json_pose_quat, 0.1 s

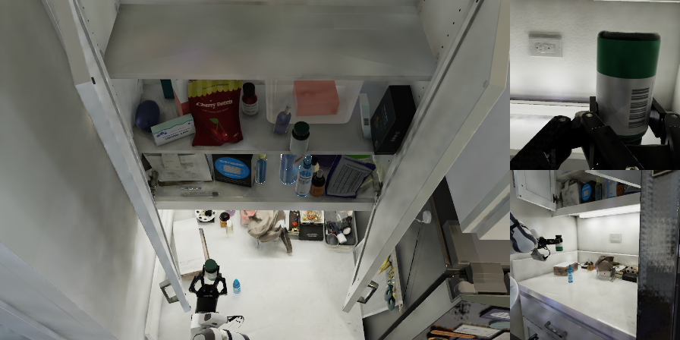R 534 220 282, 98 -20 5, 20 98 0, 49. Camera -41 146 1744, 56 -8 -83, -13 -99 1
{"arm": {"position": [0.534, 0.220, 0.282], "rotation": [0.722, 0.071, 0.685, -0.073], "gripper": 0.049}}

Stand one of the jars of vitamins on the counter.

{"arm": {"position": [0.493, 0.261, 0.206], "rotation": [0.718, 0.065, 0.689, -0.070], "gripper": 0.009}}
